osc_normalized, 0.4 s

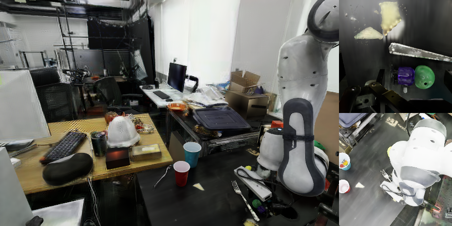R 369 8 16, 0 0 -100, 93 -38 0, 89. Camera 244 593 605, 70 -61 -36, -66 -75 0

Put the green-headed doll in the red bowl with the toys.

[0.000, 0.000, 0.000, 0.000, 0.000, 0.015, -0.91]
